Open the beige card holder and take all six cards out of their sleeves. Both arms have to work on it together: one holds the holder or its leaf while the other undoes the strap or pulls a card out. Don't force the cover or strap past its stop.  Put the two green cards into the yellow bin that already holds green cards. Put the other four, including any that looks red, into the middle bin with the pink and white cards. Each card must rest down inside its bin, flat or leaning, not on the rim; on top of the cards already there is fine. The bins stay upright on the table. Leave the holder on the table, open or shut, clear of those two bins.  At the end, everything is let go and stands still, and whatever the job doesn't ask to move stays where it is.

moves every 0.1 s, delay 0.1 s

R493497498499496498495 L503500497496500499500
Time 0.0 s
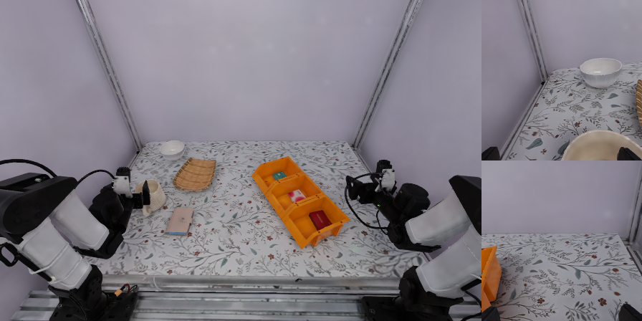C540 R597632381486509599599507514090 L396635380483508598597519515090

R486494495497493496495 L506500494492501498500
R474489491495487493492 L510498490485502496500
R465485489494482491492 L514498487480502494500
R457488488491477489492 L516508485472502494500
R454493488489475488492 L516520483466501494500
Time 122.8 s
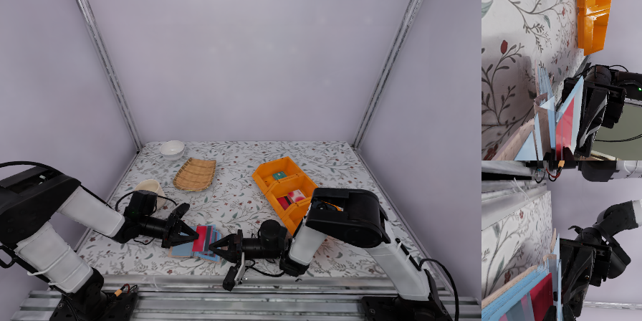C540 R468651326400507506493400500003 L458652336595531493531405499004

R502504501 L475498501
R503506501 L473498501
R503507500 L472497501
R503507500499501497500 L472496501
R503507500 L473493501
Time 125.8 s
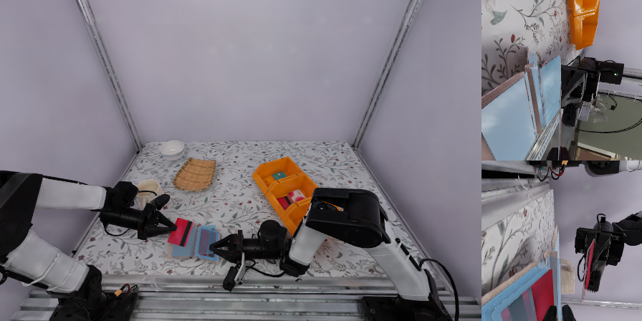C540 R469653327401509507491400500003 L443643337595531493531405499000

hold
hold
hold
hold
hold
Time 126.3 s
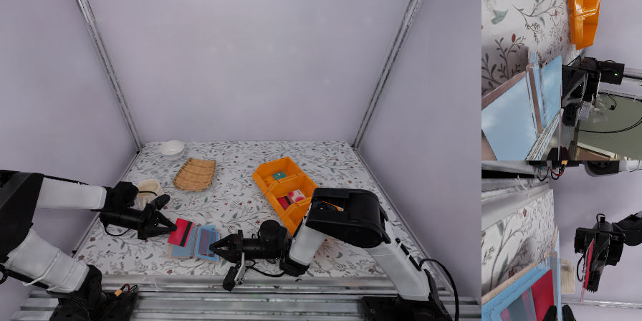C540 R469653327401509507491400500003 L443643337595531493531405499000

R500502500499500494500 L501492505
R499505500499500487500 L503484511
R499507500499500481500 L511476521502498504500
R499511500499500477500 L519471530505496507500
R501517501499500480500 L518477525505497508500
R503525501498501478500 L523482530507494511500
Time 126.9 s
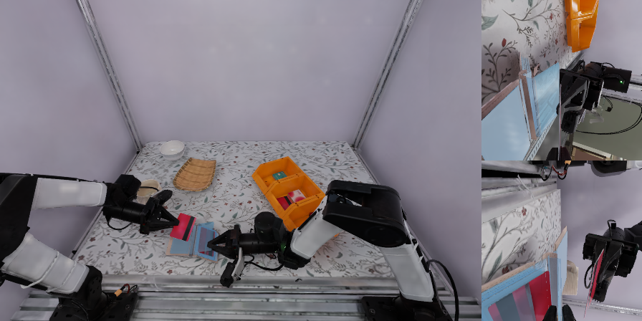C540 R467649328403521507479402501003 L448637340594534492534406501000

R505530499498501477500 L527489536508492514500
R505529499498501478500 L528493534508492514500
R505526498498501477500 L531489539511490515500
R505525497498500477500 L532488544513488516500
R506523496498500479500 L529490541512488515500
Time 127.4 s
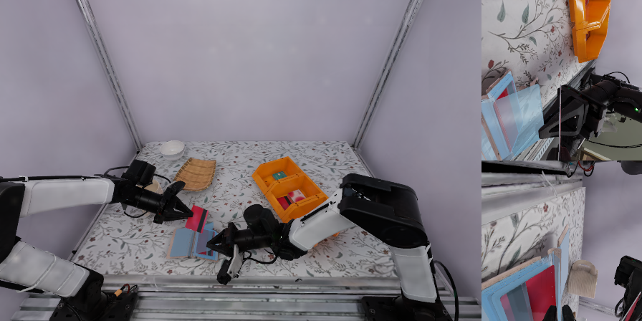C540 R467652328409540507460409503003 L458636346588547495548412499000

R507522496498500483500 L532492541512488515500
R508521496499500487500 L532494542512487516500
R507519496499500490500 L530494538511488514500
R502517496499499493514 L534492538512489511500
R498515496499499495513 L534493537510489509500
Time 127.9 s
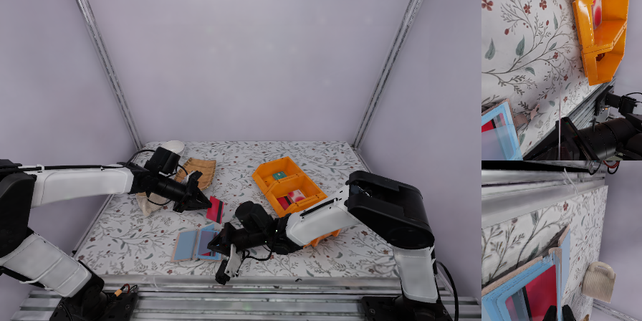C540 R468655329414551507449414504005 L471636354579562503562421497000

R496514496499499496510 L532493535510491507500
R495519496499499495500 L537491534510492505500
R495526495498500494500 L539489533510492504500
R496529496498500493500 L538488531510492503500
R496532496498500492509 L541489529509493503500
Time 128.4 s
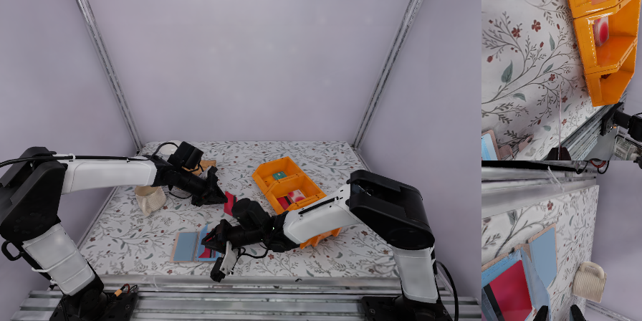C540 R463650329412547508453412501015 L484637360573568507568427496000

R496532496497500491509 L541490529509493503500
R497530496497500491507 L538489528509493502500
R494525495497500491532 L540490526508493502500
R493523495497500491532 L540491525508493503500
R493524495496500491521 L538490525508493503500
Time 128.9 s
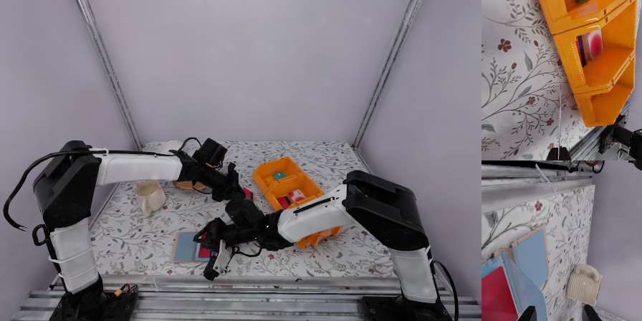C540 R459648330412546508454411501054 L499638365570571510571430496000

R491525496496500494526 L540491524508493503500
R489527496496500496525 L540492523507493503500
R490529496496500497517 L536491523507493503500
R486528496496500501500 L537492523507493503500
R484524496496500504500 L533492521507493503500
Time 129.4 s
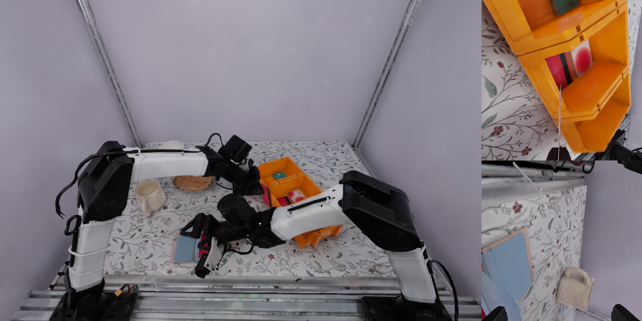C540 R454646330411544508456410500079 L514639370567573512574433495000

R482522497497501506500 L532491520507493503500
R485521497496500505500 L525492517507494502500
R485521496497500505500 L518491515506494502500
R484520497497500505500 L514491514506495502500
R484522497497500505500 L513489515506495501500
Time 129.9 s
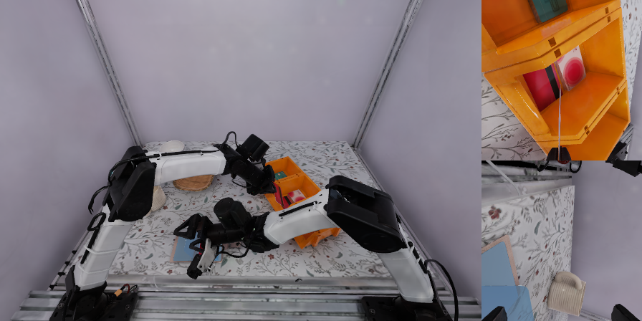C540 R448645330406534508466406499079 L524640372564575514576435496000

R486525496496500503500 L512488514507495500500
R489525496496500502500 L510489511506495500500
R490525496496500502500 L510489511506495500500
R490524497497500502500 L512488512507496499500
R490525496497500501500 L512488512507496499500
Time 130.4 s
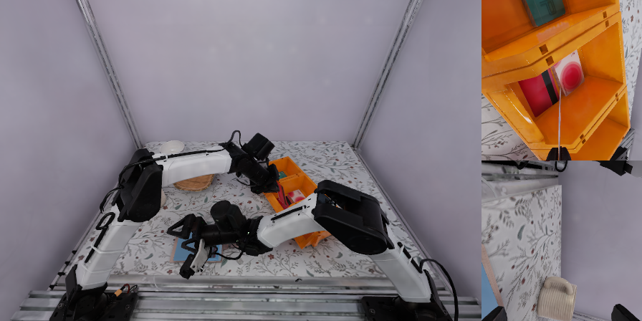C540 R443645331404526508473404499079 L526640374563576515577437496000

R493527496496500500500 L510489511507496499500
R497527496496500498500 L508488510507496499500
R499527496496500497500 L506487510506496499500
R500528496496500496500 L505486510506496499500
R500528496496500496500 L506486510507496498500
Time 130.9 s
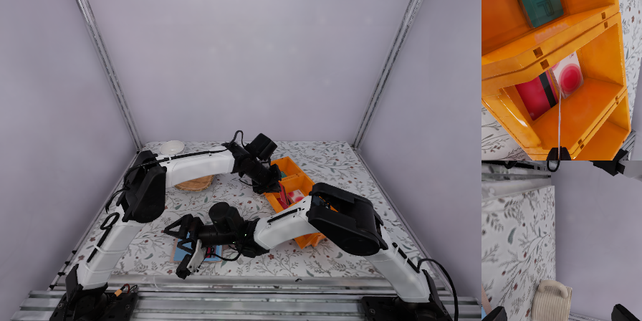C540 R441645331403523508476403499079 L527641374562577515578437496000

R500528496496500496500 L505487510507496498500
R501527497497500496500 L505488509506496498500
R501519497498500497500 L505488508505497498500
R501507499 L505489507504498497500
L503493505503499498500
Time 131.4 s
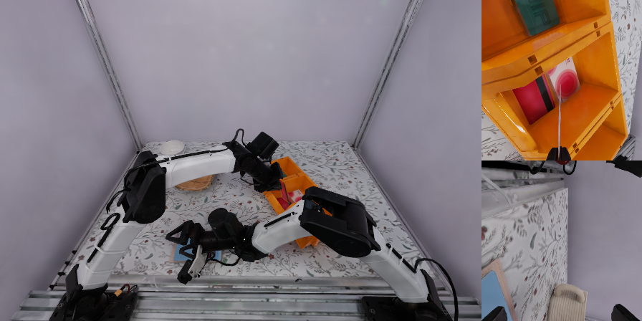C540 R441652330404527507473404502079 L529638376562575521578437496000

R500497501 L501499502
R500498500
R501498500 L499502499
R501498500 L499502499
L499502499
L499502498
L499502499
L499502499
L499502499
L499502499
L503508501
L507515502
R507495500500500498500 L512523504
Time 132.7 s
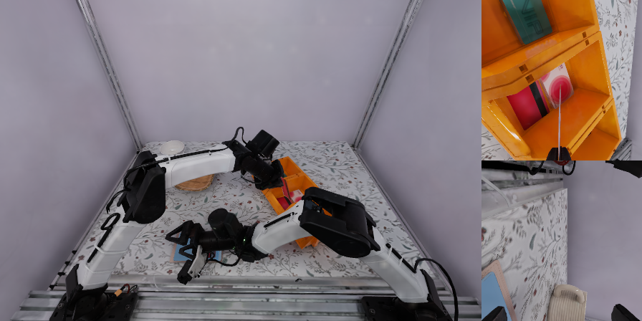C540 R441652330404527507473404502079 L529638377563575522577437495000

R513490499500500496500 L517529506
R527487499500500492494 L519526506
R536481500500500490494 L520520507
R535483501501500490492 L517510506501500497500
R539491501501500487488 L516505507502500497500
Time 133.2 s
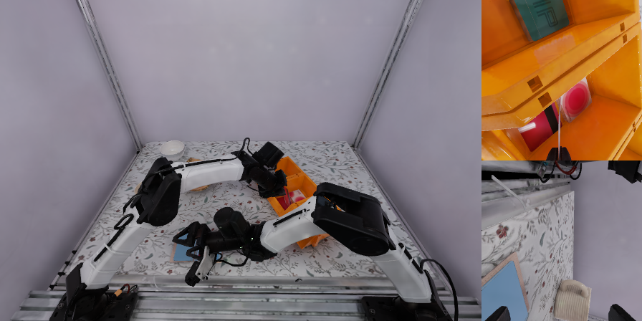C540 R450648327406534507467406503073 L534651378561577520579439496000

R543503502500500484488 L514505506502500497500
R546512501499499481488 L514505505501500497500
R548514501499499481492 L510504503
R549513500499499483495 L508501502
R549516498499498484500 L505497501
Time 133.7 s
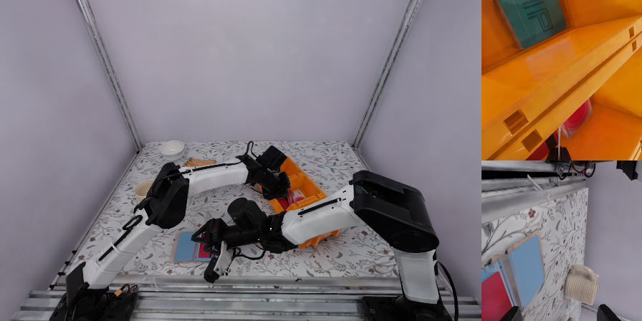C540 R464647327412547508453412504056 L537655379562576520578438495000

R547519491499498486500 L505494502501499498516
R543520485499497489500 L505495502501499498516
R543521479499497491500 L499486500501499498513
R542520477500498493500 L493478497
R528512485500498496500 L482469493
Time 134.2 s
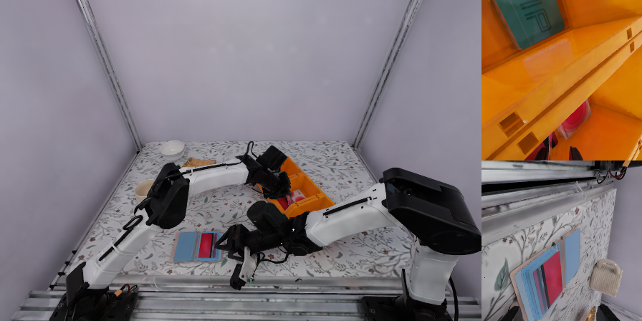C540 R482653322419559506442419506056 L537654379562575521578437496015

R513504492 L472457489
R500498499 L472441491502500497500
R498498500 L469438491503501499511
L463450490502501504511
L451472485498502512507
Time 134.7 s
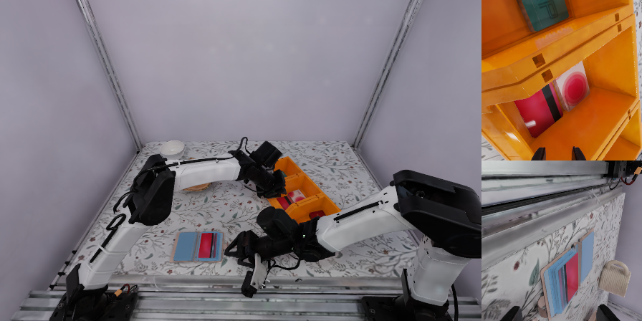C540 R485654320420559506441419506056 L529643374562576520578438496025

L455489488497501513500
L451496486496502515511
L448497484496502516511
L442494481496503517508
L451487485498502513500
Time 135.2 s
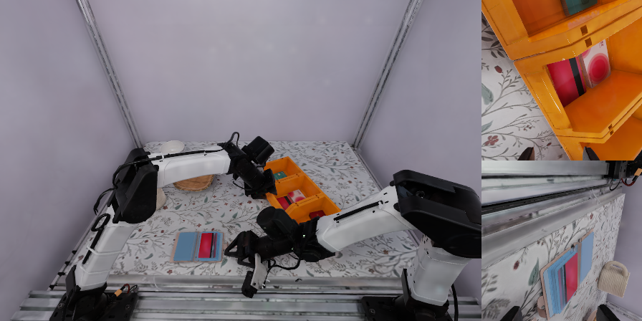C540 R485654320420559506441419504056 L516644368549586514587451498036

L450485485498502513511
L448488484498502514511
L441492480497503517507
L449493484497502515500
L449495482497502515511
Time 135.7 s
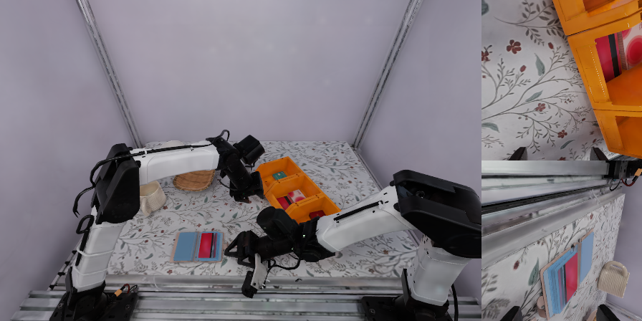C540 R485654320420559506441419504056 L502642363537593510593464497047

L448497479496502516511
L442502474495503519508
L451499479496502516500
L454503477497502515500
L456508473497502514500
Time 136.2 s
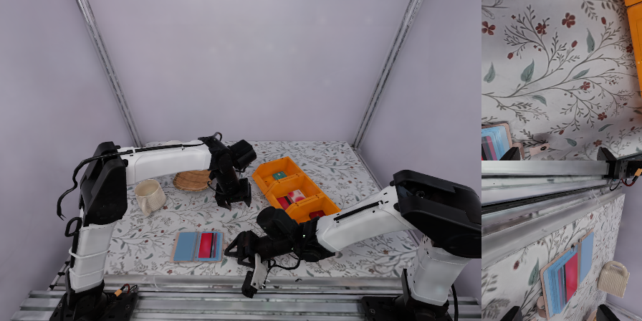C540 R485654320420559506441419504056 L490643357523597506597478497058

L453514467496503516500
L461508474497502513500
L469509474498503511500
L473510474498503510500
L473512473498502510500
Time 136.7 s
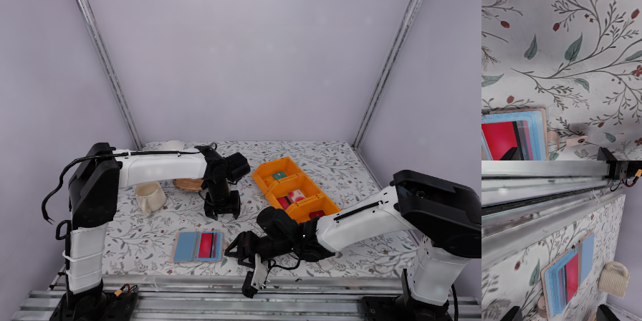C540 R486654320420559506441420505056 L479651349509600502600491496058

L477510477498502509500
L481505483499501507500
L483502487500500506500
L484500488500499505500
L484500488500499505500
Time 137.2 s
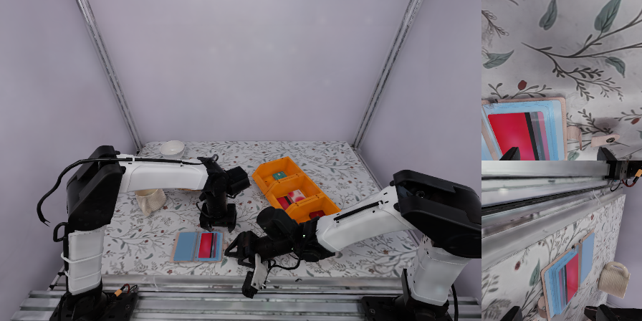C540 R485654320420559506441420505056 L475656343502600499600498494058

L484499488500499505500
L484499489500499505500
L484498489500499505500
L484498489500499505500
L485496491500499504500
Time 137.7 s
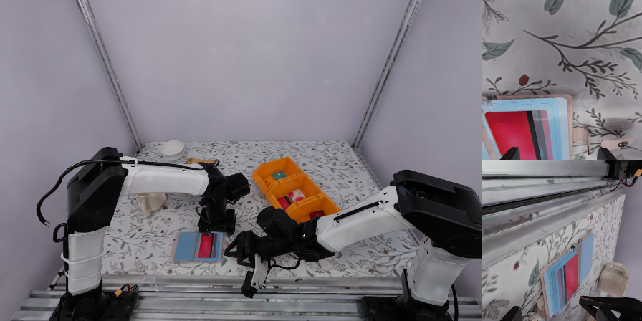C540 R485654320420559506441419504056 L474659341499600499600501494058

L486495493500499503500
L487493495
L487492495
L487492495
L487492495500500503500
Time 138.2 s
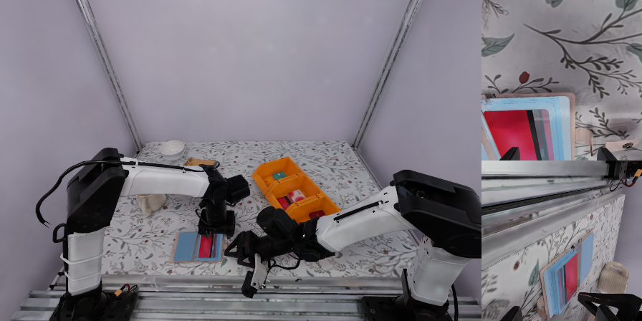C540 R485654320420559506441419504056 L474659340499600499600501494058

L488493496500500503500
L491496496499500503500
L492500496499500503500
L494502497498500503500
L497502498
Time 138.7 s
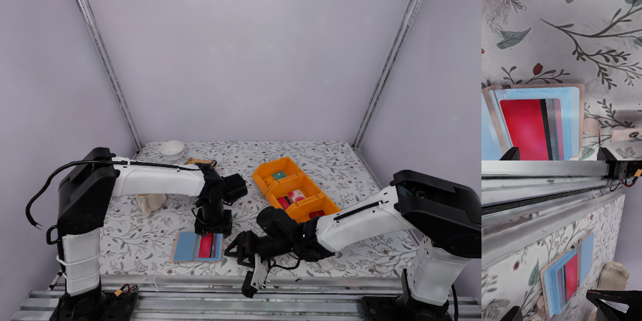C540 R485654320420559506441419504056 L471657339497600499600503494058

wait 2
L502501502
L502501502
L502501502
L503501501
L503500501
L503501501
L502501501
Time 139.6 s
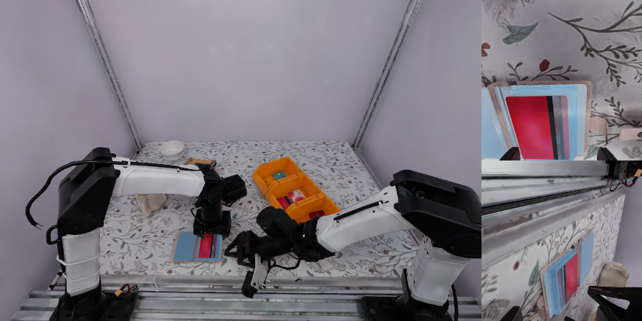C540 R485654320420559506441419504056 L470657339496600499600504494058

L502501501
hold
hold
L500502500
L499503499
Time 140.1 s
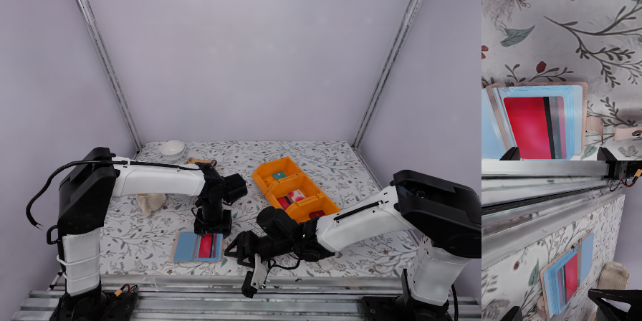C540 R485654320420559506441419504056 L471657339496600499600503494058

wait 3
L496507502500498499500
L493511504500496498500
L492512504500496498500
L491512505500496498500
L494510506500496497500
